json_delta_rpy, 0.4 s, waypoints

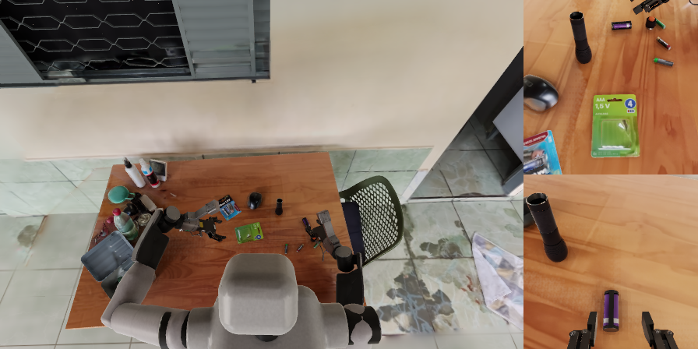R 448 -217 69, 78 28 -56, 33 -94 -1, 46. L 422 188 100, 16 -63 -76, -97 -25 0, 70. Camera -98 1 1250, 57 0 -82, -2 -100 -2

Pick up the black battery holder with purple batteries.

{"right": {"position": {"x": -1.8, "y": -0.4, "z": -2.9}, "rotation": {"roll": -0.2, "pitch": 0.3, "yaw": 0.4}, "grip": 0.65}, "left": {"position": {"x": 0.3, "y": -1.4, "z": -0.2}, "rotation": {"roll": 0.4, "pitch": 0.5, "yaw": -0.6}}}
